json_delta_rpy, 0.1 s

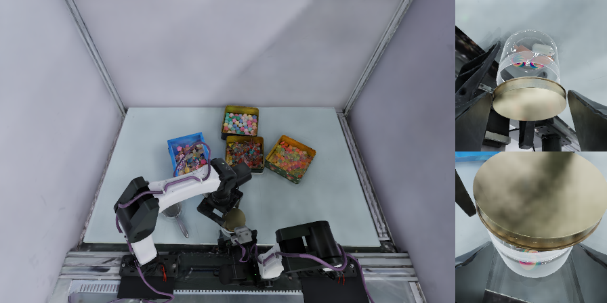R 122 15 25, 96 25 -14, 25 -97 -3, 84. L 153 32 99, -4 6 -100, 84 -54 -6, 83. Camera -159 30 951, 56 0 -83, 0 -100 0

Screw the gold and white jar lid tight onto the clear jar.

{"right": {"position": {"x": 0.0, "y": 0.5, "z": 0.2}}, "left": {"grip": 0.76}}
